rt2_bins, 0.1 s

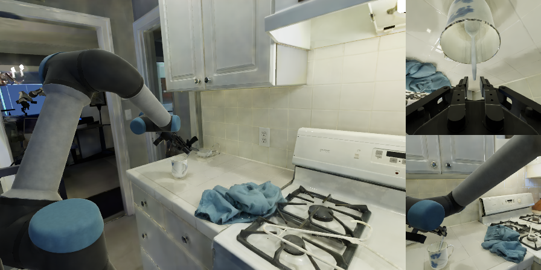R 619 286 145, 40 -58 -71, 82 57 0, 22. Camera -85 -446 443, 74 64 -21, 65 -76 -6

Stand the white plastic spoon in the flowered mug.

0 128 129 132 128 128 128 68
